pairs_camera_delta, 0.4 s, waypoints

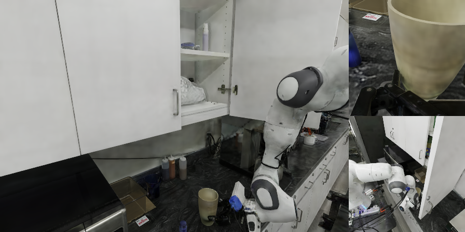R 175 453 800, -79 32 53, 48 -22 85, 88. Camera 685, -2 -97 -23

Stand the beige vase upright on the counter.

position x=+9 y=-124 z=-40 rotation rx=-2.8 ry=-0.6 rz=-5.0 grip=-27
